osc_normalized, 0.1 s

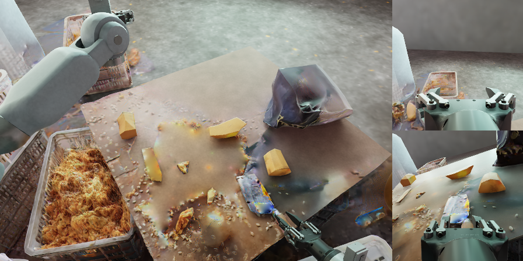R 570 -337 52, 72 59 -36, 52 -80 -29, 44. L 907 280 483, 86 41 -29, 43 -90 0, 93. Camera 187 -134 866, 63 13 -76, 20 -98 0

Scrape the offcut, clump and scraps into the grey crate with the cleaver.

[0.006, 0.001, -0.029, 0.000, 0.000, 0.000, 0.13, 0.000, 0.000, 0.000, 0.000, 0.000, 0.000, -0.85]
